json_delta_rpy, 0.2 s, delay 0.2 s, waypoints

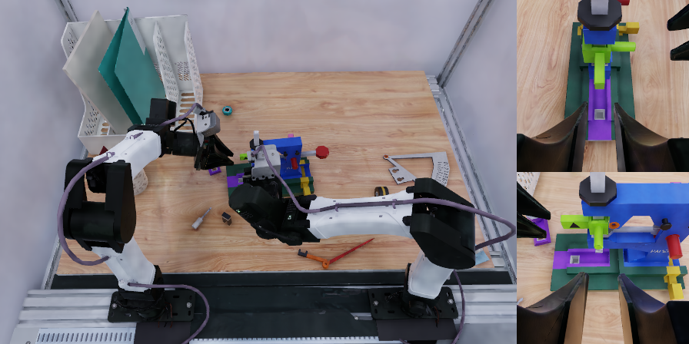R 262 45 159, 95 9 -29, 10 -99 3, 27. L 334 125 145, 9 -95 -30, -99 -10 2, 20. Camera -200 51 920, 53 0 -85, -1 -100 -1

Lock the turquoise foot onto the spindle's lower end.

{"right": {"position": {"x": 0.1, "y": 0.2, "z": -0.4}, "rotation": {"roll": -0.1, "pitch": 0.0, "yaw": 0.0}}, "left": {"position": {"x": 18.7, "y": 13.7, "z": 47.5}, "rotation": {"roll": 4.4, "pitch": 2.4, "yaw": 4.2}, "grip": 0.22}}
